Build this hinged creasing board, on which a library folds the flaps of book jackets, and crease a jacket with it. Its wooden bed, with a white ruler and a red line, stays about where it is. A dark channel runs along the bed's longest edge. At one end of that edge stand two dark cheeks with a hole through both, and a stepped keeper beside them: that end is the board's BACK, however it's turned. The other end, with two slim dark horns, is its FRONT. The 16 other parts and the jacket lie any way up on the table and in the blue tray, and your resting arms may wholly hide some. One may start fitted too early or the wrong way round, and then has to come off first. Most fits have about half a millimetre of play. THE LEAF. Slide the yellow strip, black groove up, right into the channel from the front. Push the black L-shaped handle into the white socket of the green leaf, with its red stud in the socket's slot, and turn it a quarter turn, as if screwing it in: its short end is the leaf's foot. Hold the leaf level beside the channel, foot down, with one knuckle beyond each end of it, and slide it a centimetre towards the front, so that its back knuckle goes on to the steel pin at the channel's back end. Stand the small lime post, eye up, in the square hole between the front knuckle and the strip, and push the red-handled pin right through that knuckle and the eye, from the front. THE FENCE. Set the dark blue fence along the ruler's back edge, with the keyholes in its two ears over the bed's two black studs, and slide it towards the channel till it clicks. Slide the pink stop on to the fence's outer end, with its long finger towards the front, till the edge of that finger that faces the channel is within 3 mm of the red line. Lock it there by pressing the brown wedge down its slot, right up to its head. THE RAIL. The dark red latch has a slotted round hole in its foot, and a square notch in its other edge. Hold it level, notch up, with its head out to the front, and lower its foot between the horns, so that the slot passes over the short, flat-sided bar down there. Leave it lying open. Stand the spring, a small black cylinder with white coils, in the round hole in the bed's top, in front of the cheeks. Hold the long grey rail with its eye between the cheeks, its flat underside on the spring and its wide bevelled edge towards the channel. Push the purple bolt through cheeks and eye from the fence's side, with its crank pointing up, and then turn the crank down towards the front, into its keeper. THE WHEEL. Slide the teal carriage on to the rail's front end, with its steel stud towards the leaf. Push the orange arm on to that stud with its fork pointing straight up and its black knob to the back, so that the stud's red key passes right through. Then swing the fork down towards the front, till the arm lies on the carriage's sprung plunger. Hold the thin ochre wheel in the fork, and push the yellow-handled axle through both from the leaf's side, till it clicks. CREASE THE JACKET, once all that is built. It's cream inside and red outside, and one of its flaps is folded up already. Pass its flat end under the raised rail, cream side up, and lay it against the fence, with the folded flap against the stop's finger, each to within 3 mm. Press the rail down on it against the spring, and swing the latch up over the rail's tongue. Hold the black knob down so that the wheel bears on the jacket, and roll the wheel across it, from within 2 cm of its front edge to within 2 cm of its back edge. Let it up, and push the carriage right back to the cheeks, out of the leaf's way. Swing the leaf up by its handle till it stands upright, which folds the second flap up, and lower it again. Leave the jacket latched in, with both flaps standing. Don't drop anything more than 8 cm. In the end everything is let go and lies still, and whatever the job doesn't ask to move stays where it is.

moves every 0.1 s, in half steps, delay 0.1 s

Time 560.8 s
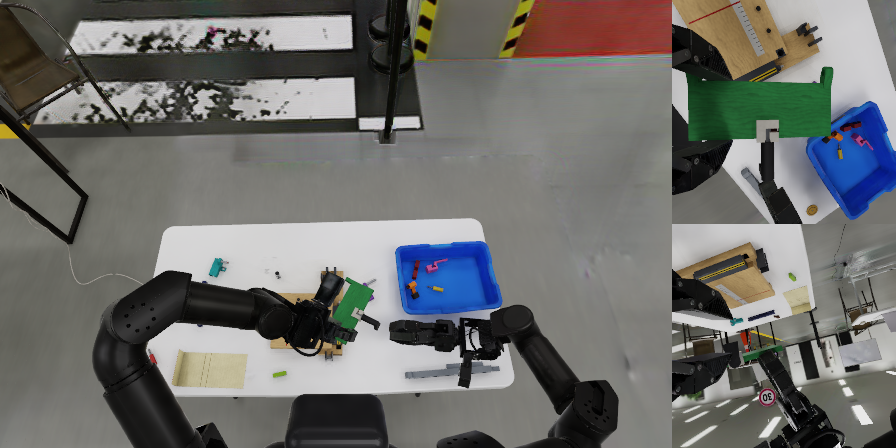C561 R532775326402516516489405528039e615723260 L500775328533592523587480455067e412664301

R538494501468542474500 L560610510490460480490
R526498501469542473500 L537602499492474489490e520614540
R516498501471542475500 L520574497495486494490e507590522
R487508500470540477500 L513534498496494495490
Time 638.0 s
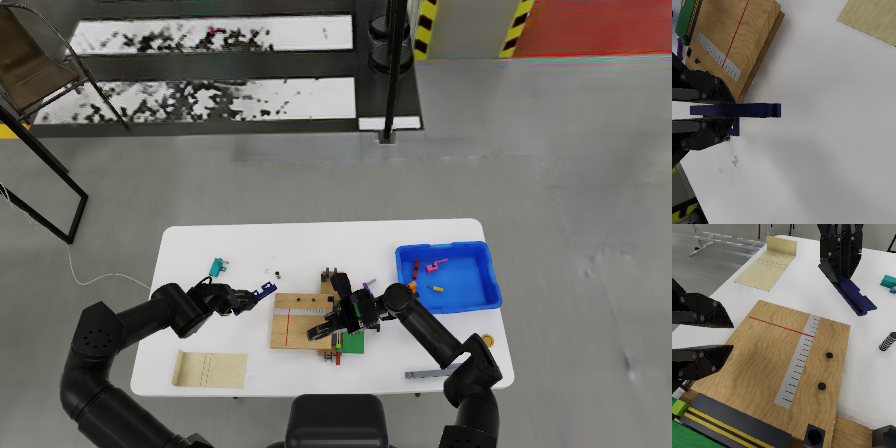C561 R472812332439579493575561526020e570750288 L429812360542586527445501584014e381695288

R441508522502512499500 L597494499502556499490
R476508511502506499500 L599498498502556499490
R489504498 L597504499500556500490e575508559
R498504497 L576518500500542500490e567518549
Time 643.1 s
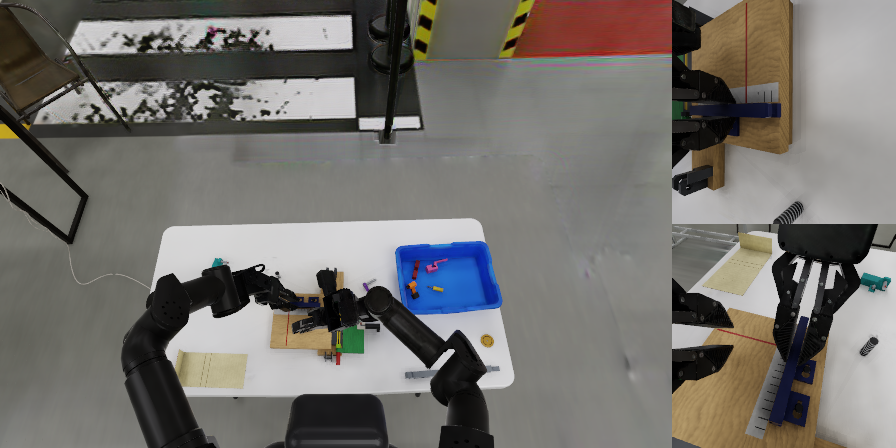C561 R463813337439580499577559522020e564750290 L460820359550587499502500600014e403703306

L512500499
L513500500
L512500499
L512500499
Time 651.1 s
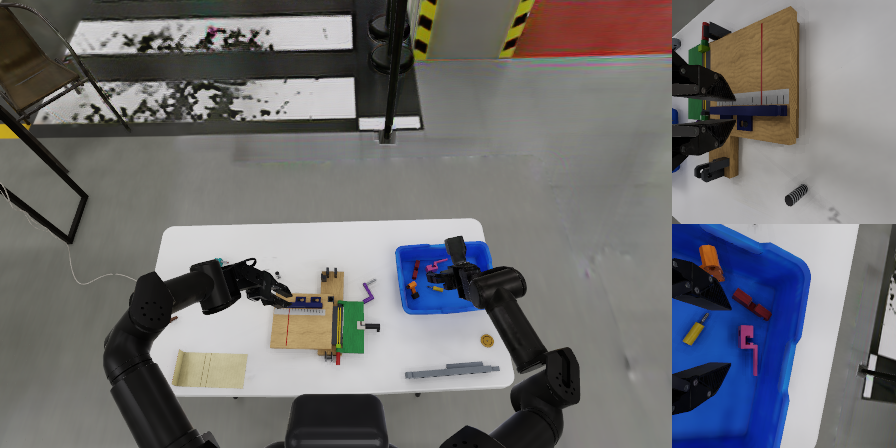C561 R579814385487586549597500526061e602731279 L455810359550587499502500600021e398694303

hold
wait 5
R498520511
R496538521
R492542519
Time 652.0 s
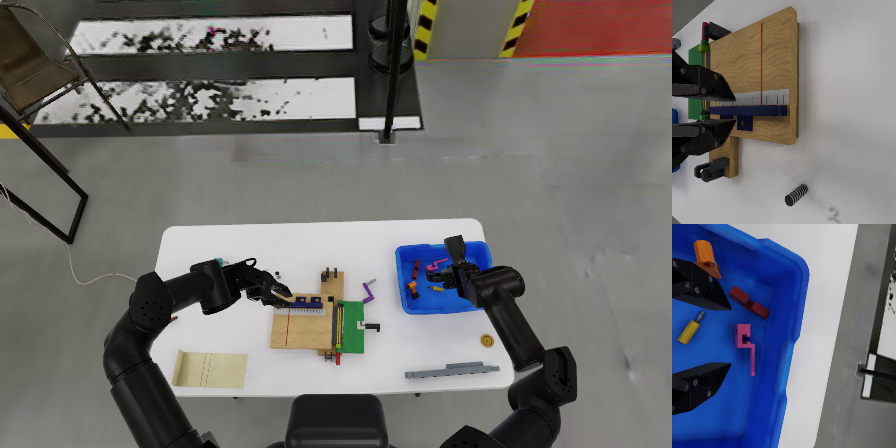C561 R579816387487586550597499526061e601732281 L455810359550587499502500600021e398694303

R495534516
R498520511
R499516508
R499514508
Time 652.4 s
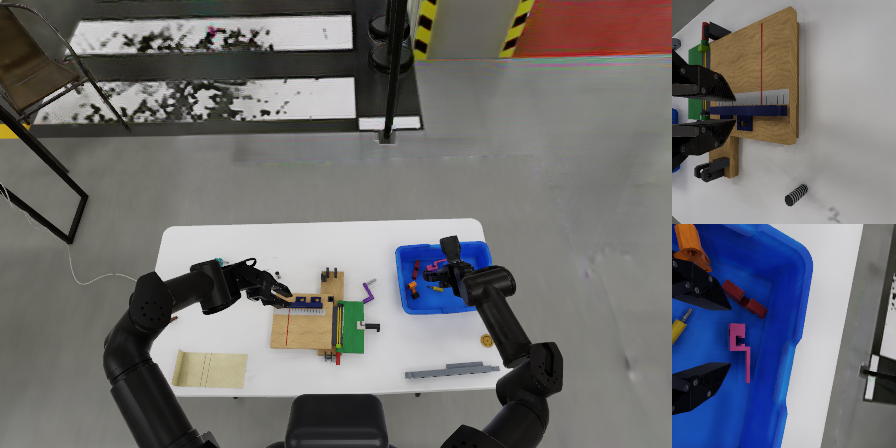C561 R578822389487586549597500526061e596734284 L455810359550587499502500600021e398694303

R498516507
R498514507
R498514507
R498512507
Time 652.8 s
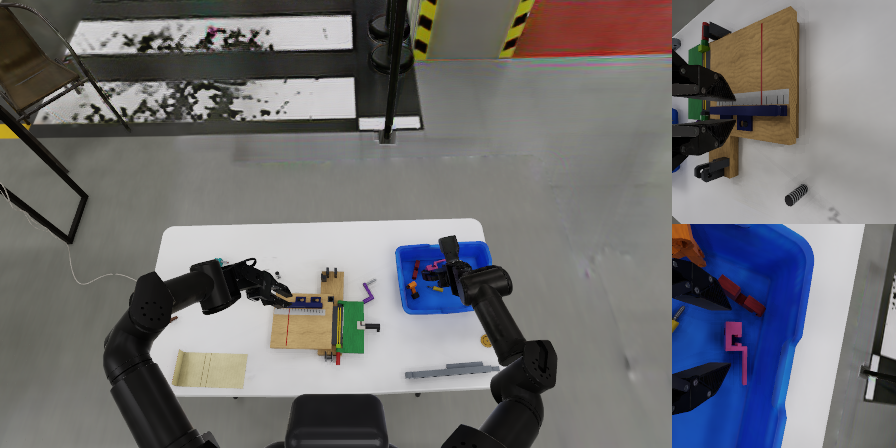C561 R577825391487586549597500526061e593735286 L455810359550587499502500600021e398694303

R498512507
R499508506
R498502501
hold
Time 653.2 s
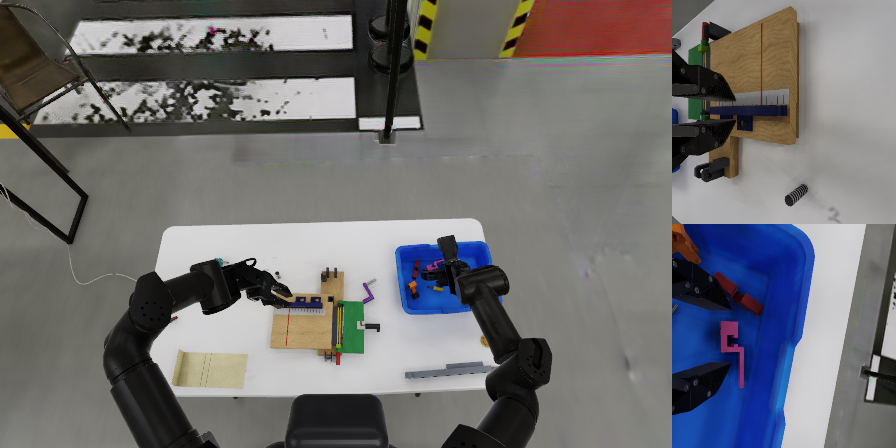C561 R577827392487586549597500526061e591736287 L455810359550587499502500600021e398694303

hold
hold
hold
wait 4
R502500499501502502460
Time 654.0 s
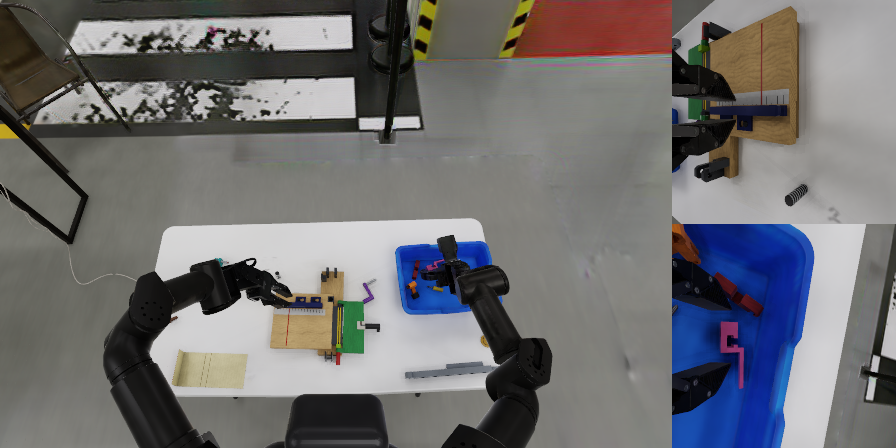C561 R577827392487586549597500526061e592736287 L455810359550587499502500600021e398694303

R502500499501502502460
R502502499500500500460
R498500501500500500465
R498500501500500500465
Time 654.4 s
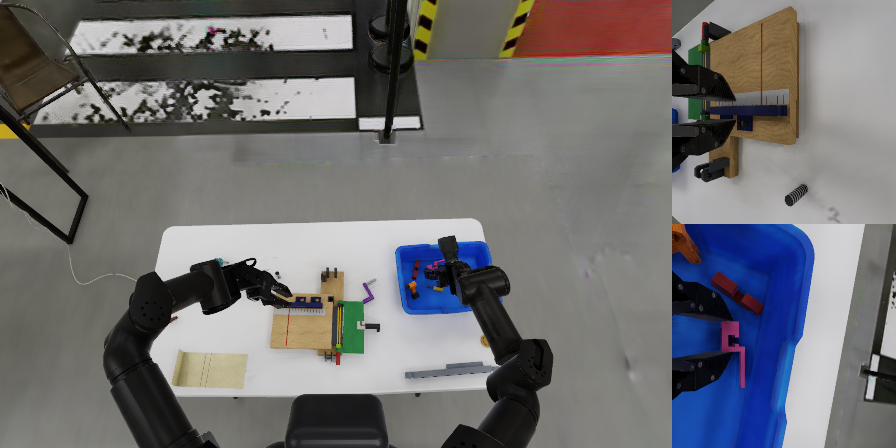C561 R577827392487586550597500525035e592736287 L455810359550587499502500600021e398694303

R498500501500500500465
hold
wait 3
R500488500 L499496496495492496538
R500476500 L501492492490484493538
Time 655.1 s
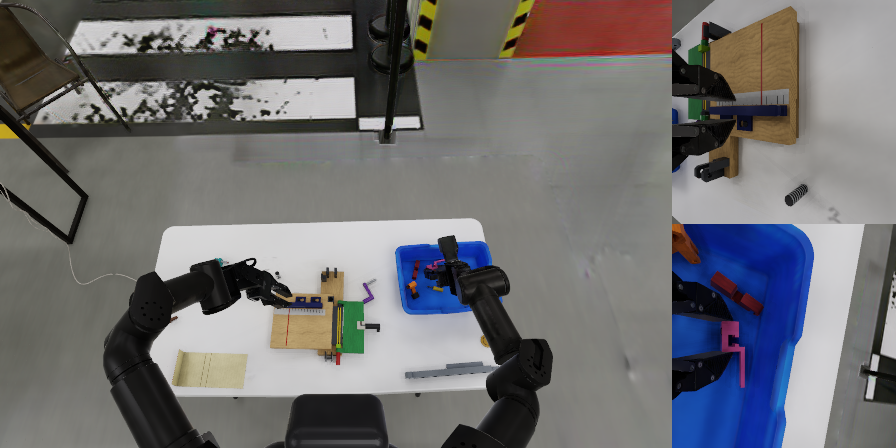C561 R577827392487586549597500525035e592735287 L455810359550586499501501600025e397694303

R488444494500498507490 L504484482482470486530
R474420489502498513490 L507476477475458481512
R446404475502496526490 L503474475473452481500
R422404456501494537490 L506472475473452481500
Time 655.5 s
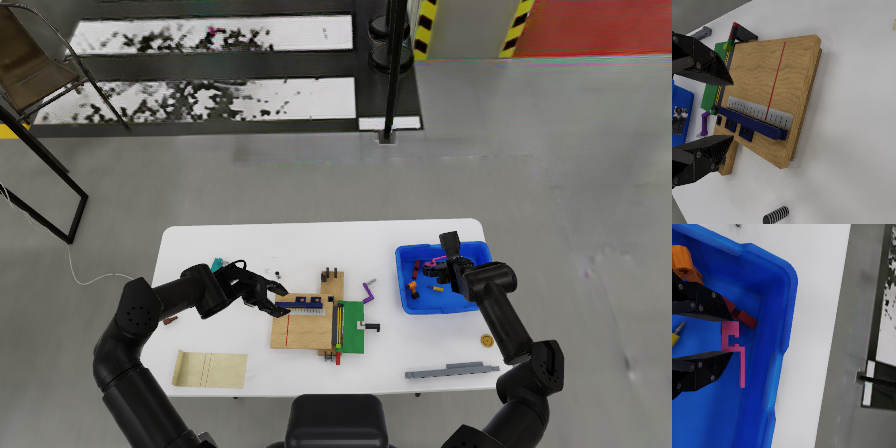C561 R572815390480585549596508527035e597733284 L455807355559581500477517596058e392694299

R413410448500498543490 L508472474474452479500
R409420446498500547490 L506472475474454479500
R400434441493504550490 L505472474473454481500
R398442439491508552490e510536447 L506472475473452481500
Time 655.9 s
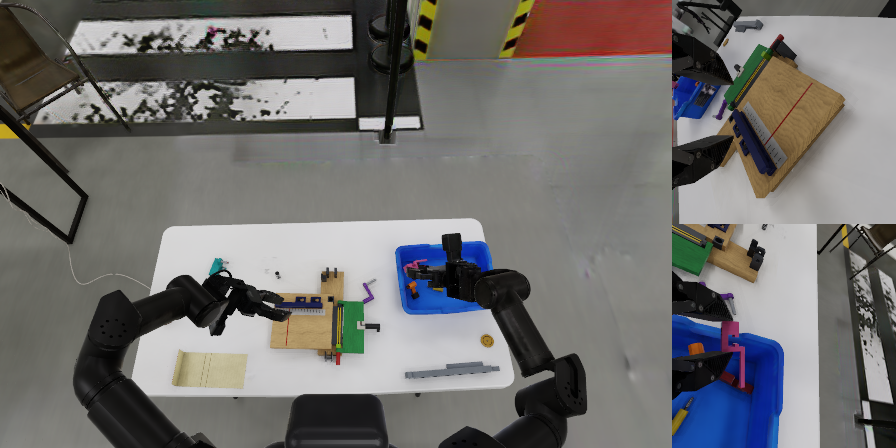C561 R552798379453574547588539527035e604732275 L455802349568573507450539577059e384694292

R393452435487512552490e500548444 L506472475474452479500
R388458435484516555490 L505472474474454479500
R386466433478518554490 L505472474473454478500
R387474430474520552490 L505472474473452478500
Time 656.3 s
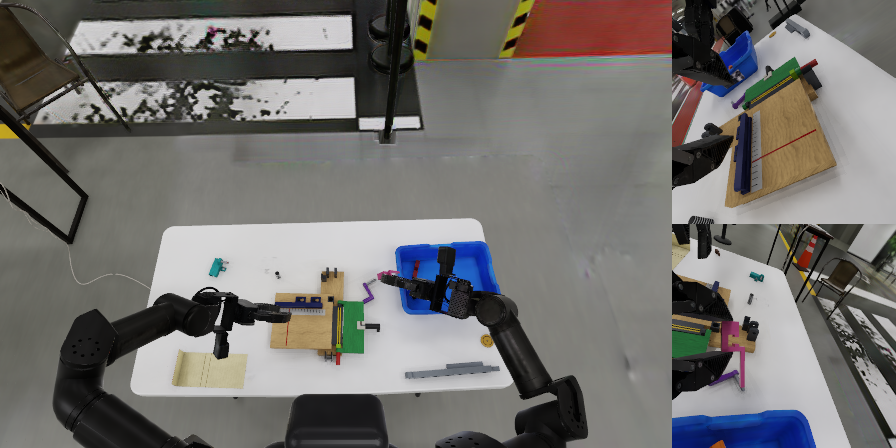C561 R529787367432556547568572514035e605740264 L455798344573565519435560546059e376696282

R385476431470522550490 L505474474473452481500
R386478429467522550490 L505472474473454481500
R387484430466522548490 L505470474474454479500
R388488432462522546490e429574423 L503472475473452478500
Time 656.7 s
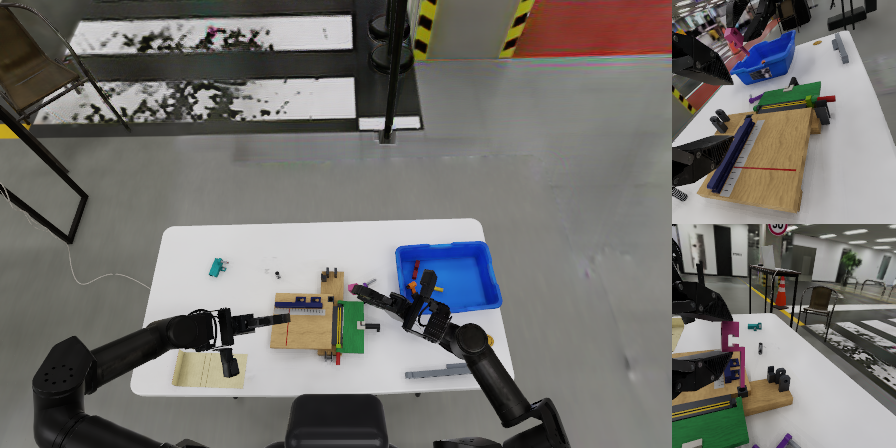C561 R506781355422540549538591487035e598752252 L455793339573560533434575508059e369698269

R388500432459522546490e412572421 L504474472473452478500
R390506435458522544490 L504476472473452481500
R389528433456520541490 L506478468471452479500
R385538431454520542490 L506476468473454478500
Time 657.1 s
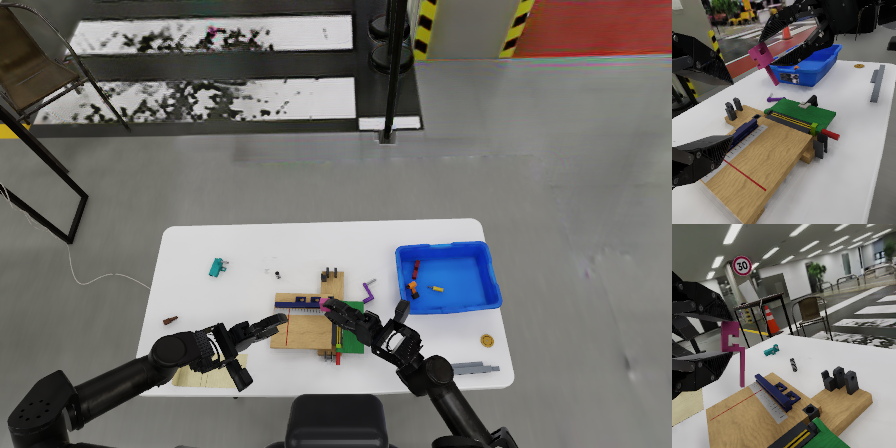C561 R484782343420529552505590457035e582765238 L455788334567558546450581471059e364702255

R413542445464514532490 L505478466471454479500
R440536460476508521490 L504478469471452479500
R475524484486504508490 L513488480480464483500
R490508490494502502490 L520500493486476488500
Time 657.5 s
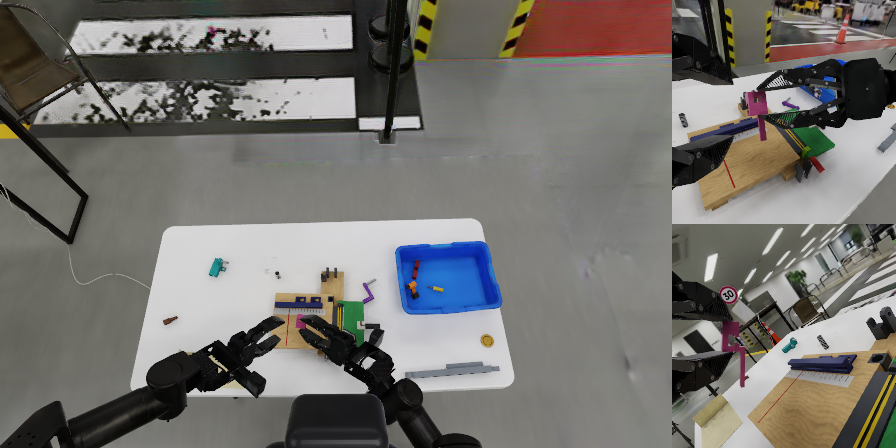C561 R469788334419525553484578439035e569770229 L455784329558559557476579443059e363705244

Re520496510 L520510503492490496500
Re525496513 L516512505
L508510504
L501506502
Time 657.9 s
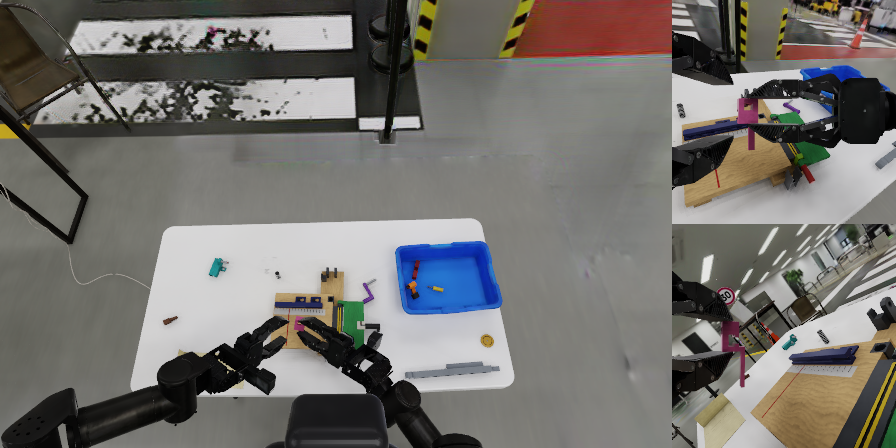C561 R468789333420526554483577438035e570769229 L458785330556559558483577438059e363704249

hold
hold
hold
hold
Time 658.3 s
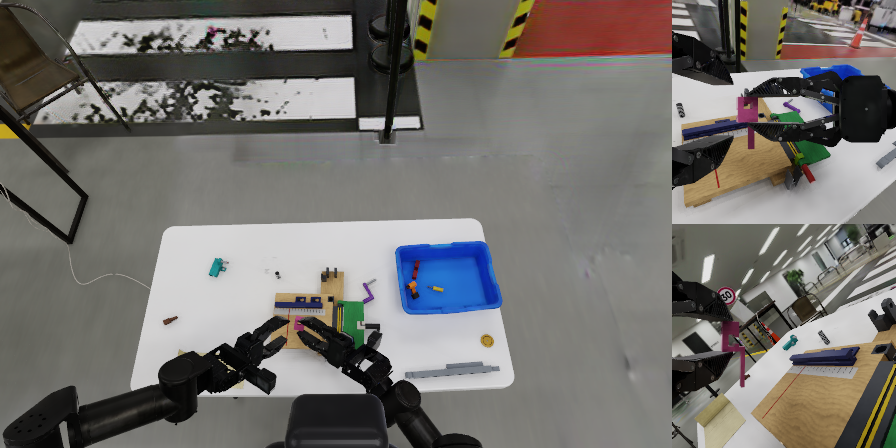C561 R468789333420526554483577438035e570769229 L459786330556559558483577438059e363704250

hold
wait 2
L507510510
L513516518
L513516518
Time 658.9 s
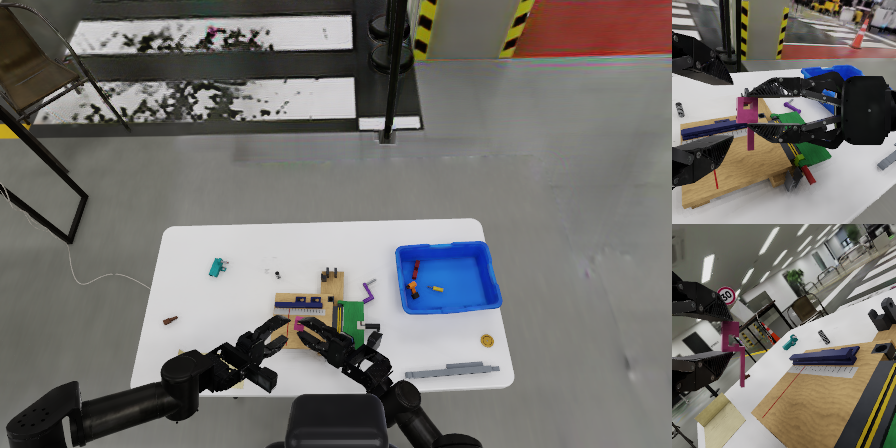C561 R468789333420526554483577438035e570769229 L459787331556559558484576438059e364703253

L511512514
L510510513
L510508510
L508508511
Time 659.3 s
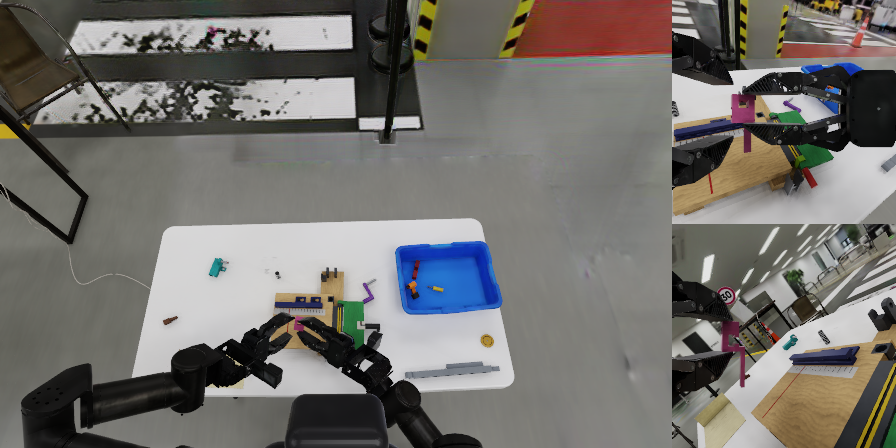C561 R468789333420526554483577438035e570769229 L462790334556560558483576437059e366702262

L508508511
L508508511
L509506508
L505502506
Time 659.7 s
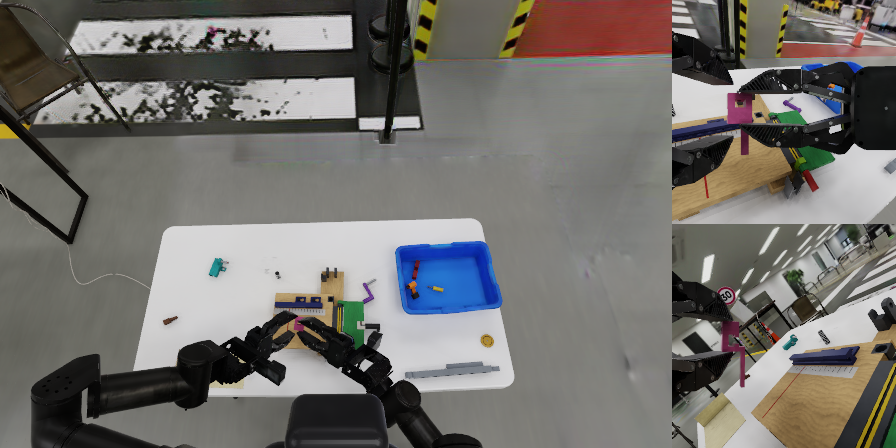C561 R468789333420526554483577438035e570769229 L463792335556560558483576437059e367702266

hold
hold
hold
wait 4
L502498499501500502460
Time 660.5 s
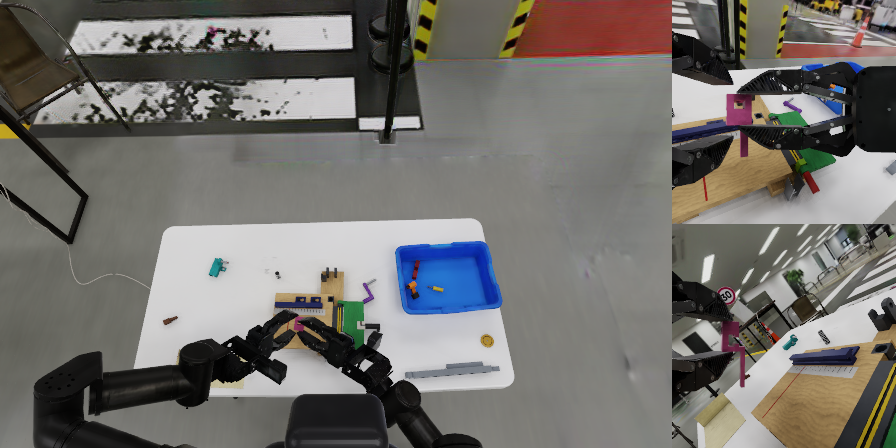C561 R468789333420526554483577438035e570769229 L463792336556560558483576438059e368702267

L502500499501500502460
L502500499500500500460
L499500498500500500466
L499500498500500500465
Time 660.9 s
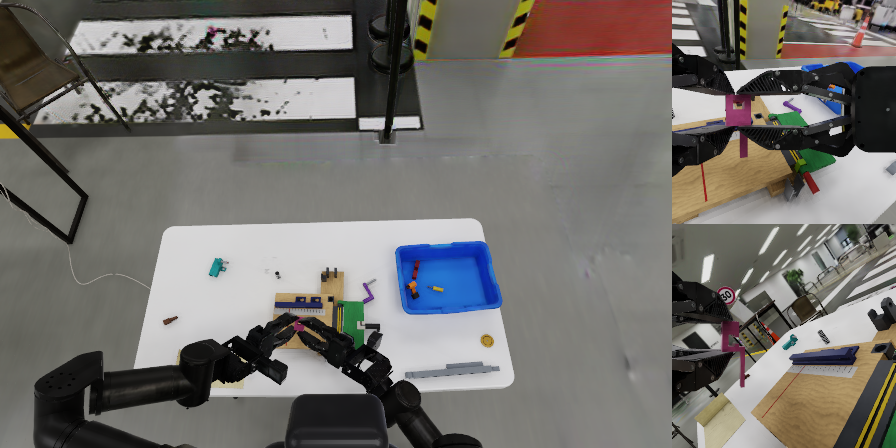C561 R468789333420526554483577438035e570769229 L464792336555560558483577438035e368702268

L500500500500500500465
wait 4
R500500500500500500514
R500500500500500500510
R500500500500500500509
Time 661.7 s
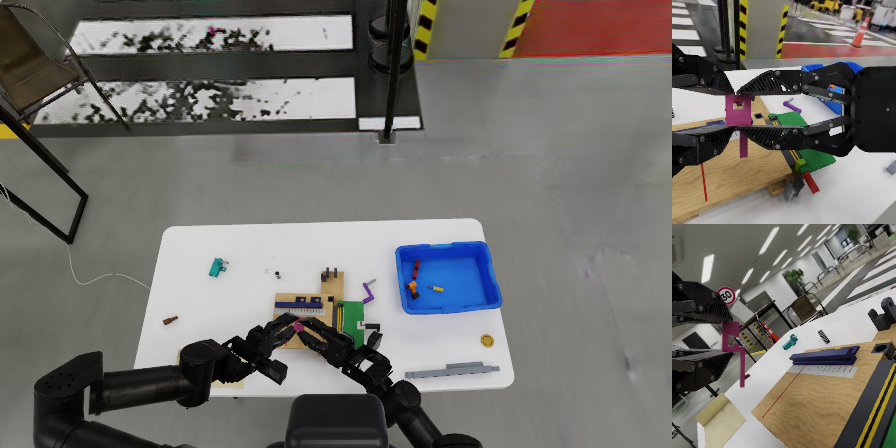C561 R468789333420526554483577438039e570769229 L464792336555560558483577438035e368702267

hold
hold
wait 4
R508498497
R516494491
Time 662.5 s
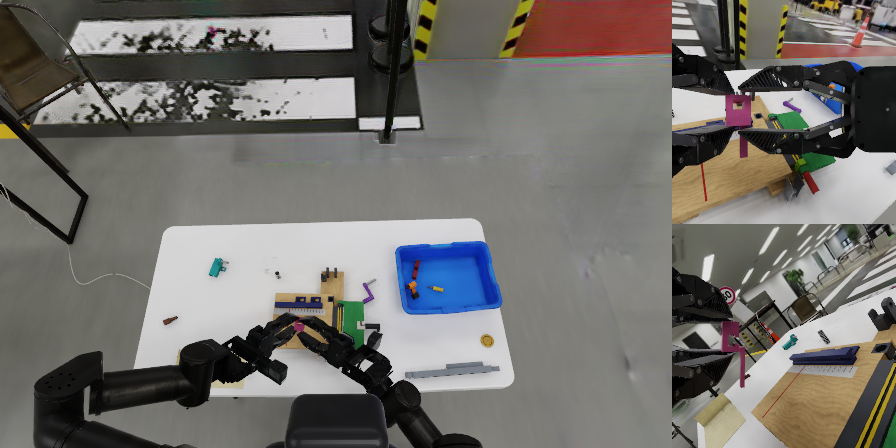C561 R468789333420525554483577438044e571769229 L464792336555560558483576438035e368702267

R527494482
R533496477
R539496475
R541494474
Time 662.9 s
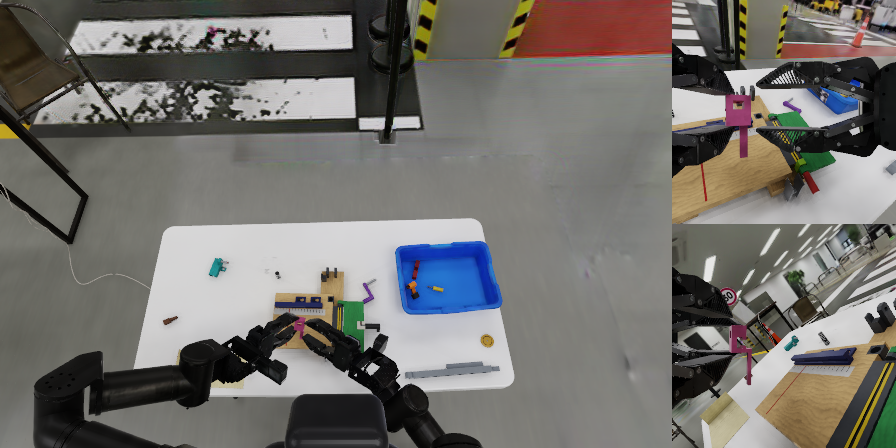C561 R473787330419525554483577438044e575767226 L464792336555560558483576438035e368702267

R527496482
R510502493
R502504499
R502504499
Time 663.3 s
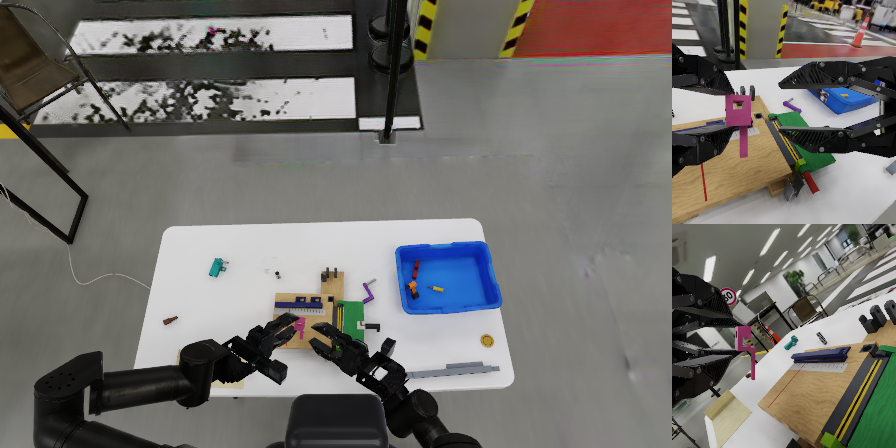C561 R477786327420525554483577438044e578765223 L464792336555560558483576438035e368702267

R502504499
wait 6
R480510503509496496500 L484512509490498500490
R459522506517490490500 L472522519480496500490
R414540510530480483500 L445536547463492501490
R385550517542474476500 L429548562450490500490
